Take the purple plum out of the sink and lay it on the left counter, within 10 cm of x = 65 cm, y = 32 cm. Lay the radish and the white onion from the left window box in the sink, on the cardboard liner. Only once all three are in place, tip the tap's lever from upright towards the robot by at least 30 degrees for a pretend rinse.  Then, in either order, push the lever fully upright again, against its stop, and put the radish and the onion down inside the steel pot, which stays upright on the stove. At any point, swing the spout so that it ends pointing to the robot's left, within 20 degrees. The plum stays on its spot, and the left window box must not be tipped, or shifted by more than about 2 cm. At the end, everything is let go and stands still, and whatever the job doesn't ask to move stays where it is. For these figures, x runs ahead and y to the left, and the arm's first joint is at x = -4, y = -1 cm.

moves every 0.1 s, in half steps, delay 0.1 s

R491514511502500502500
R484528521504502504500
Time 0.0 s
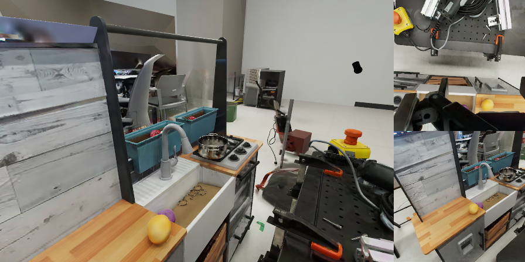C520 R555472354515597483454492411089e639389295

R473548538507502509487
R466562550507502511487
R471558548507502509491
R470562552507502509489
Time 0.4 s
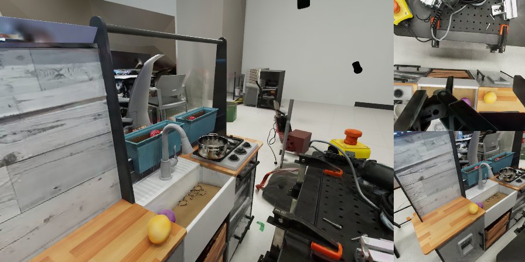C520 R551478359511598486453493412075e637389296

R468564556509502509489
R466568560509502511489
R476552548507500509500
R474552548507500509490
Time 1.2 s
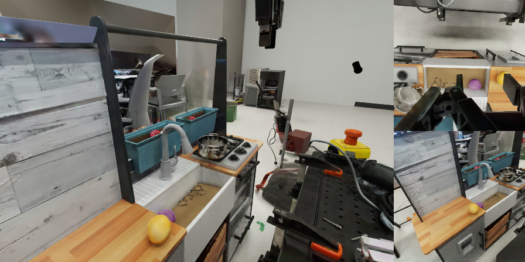C520 R541496372502600494451496413055e627389304

R470558554507500511489
R464564558509500513492
R473552546505500508500
R471556546505500508490
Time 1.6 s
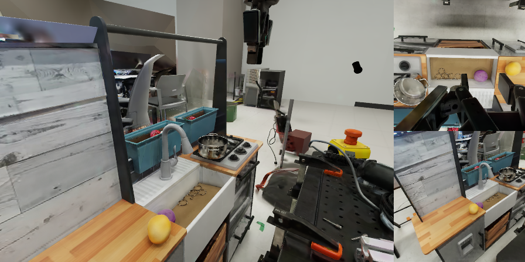C520 R536504379497600499450498413043e621389308

R464558550507502511490
R458564557507502515492
R467550546505502510500
R467554548505500510489
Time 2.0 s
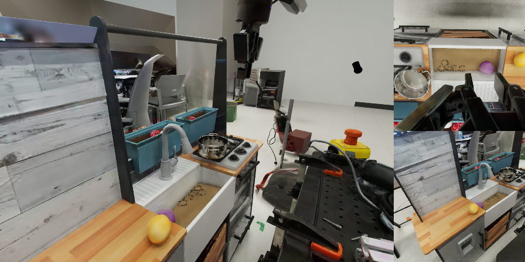C520 R532514386492600504449499414033e614391314

R460554553507500513489
R454560561507502515492
R464550552505502510500
R462554555505502508490
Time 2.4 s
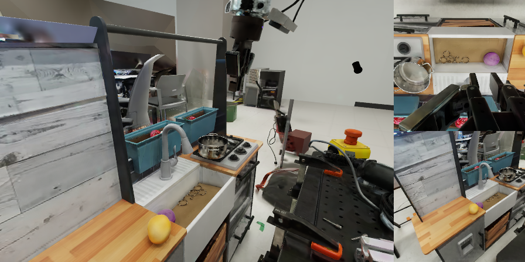C520 R527522392487599507448500415022e607394319

R458556559507500511490
R453560565509500513492
R460550553507500511500
R462548549505500508492
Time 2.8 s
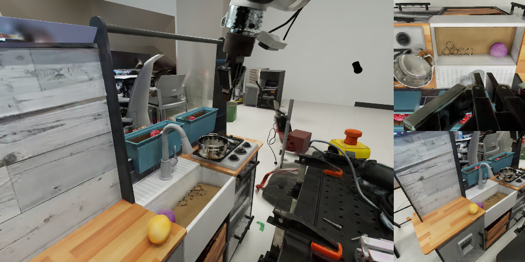C520 R523529398483598511447501415012e601398324

R463542543505500508492
R465536542505500510494
R467532538503500508500
R474528532503500508500
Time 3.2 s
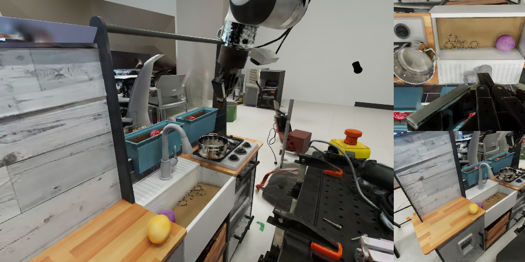C520 R520536403480597514446501416004e596402329

R476522530504500506500
R478516527504500506490
R478514523502498506496
R478512523502498506500
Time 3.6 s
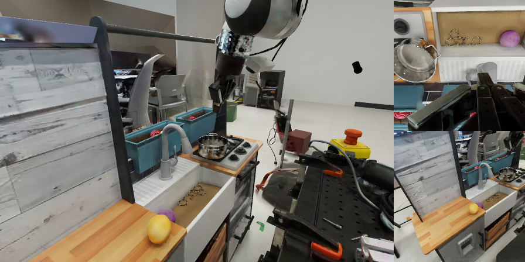C520 R518539405479596516446502416001e593405332

R480514523502498506500
R482512523
R485508517
R487504513
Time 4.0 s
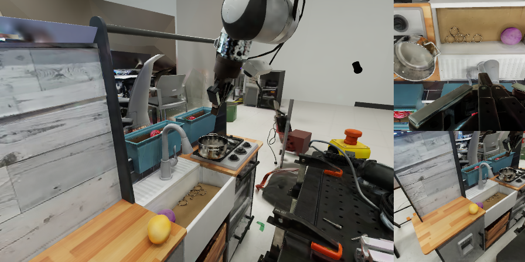C520 R516542407477596516446501416000e592406333

R487500511
R489500511
R489498509
R493500510
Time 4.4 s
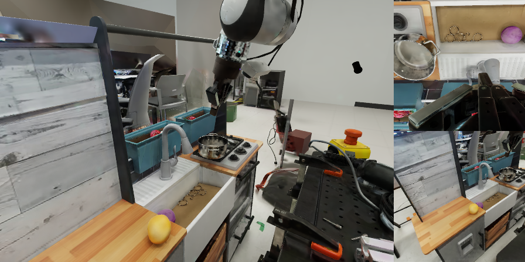C520 R515541408477596516446501416000e591407334

R496500506
R498502504
hold
hold
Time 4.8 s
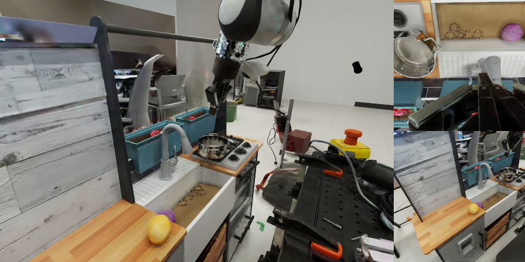C520 R515542409476596516446501416000e591408335

hold
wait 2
R494514506502502502500
R487528513
R476552524504502506500
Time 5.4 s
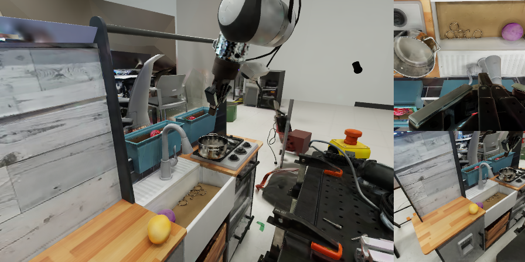C520 R514542409475595517446501416000e590408335

R468572534505502508500
R470568532503502508500
R467574536503502508500
R463574539505502508500
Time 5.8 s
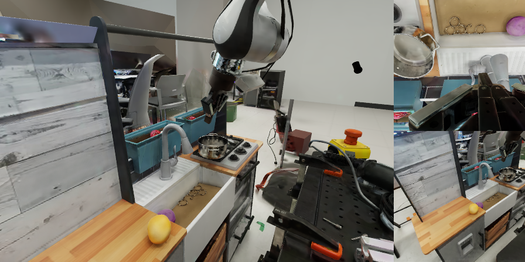C520 R511552413472594519445500417000e586416342

R461566539505502508500
R457572539505502508500
R453578537505502510500
R458568533505502508500
